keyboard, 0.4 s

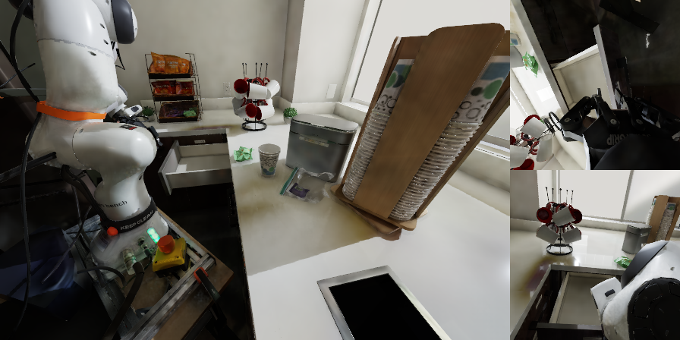R -525 385 824, 58 81 2, -81 58 13, 38. Camera 412, 0 55 84, 100 -1 0

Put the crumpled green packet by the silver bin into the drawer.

> d92 r33 s24 i8 e16 j11 z51
